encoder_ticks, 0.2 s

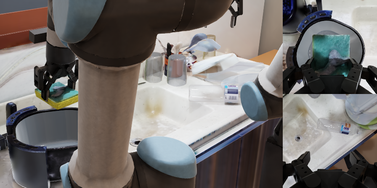R joints -204 -117 115 -89 -89 17, 333 -300 313, 3 0 -100, -65 -76 -2, 85. L joints -204 -111 130 -121 -84 -24, 405 296 218, 24 1 -97, 1 -100 -1, 67. Camera -449 796 636, 67 -63 -40, -69 -73 0
-268,715,3360,1030,1031,2245,85,-277,789,3522,667,1092,1775,67

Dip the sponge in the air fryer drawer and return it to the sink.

-268,715,3360,1030,1031,2245,85,-265,924,3605,447,1090,1786,27
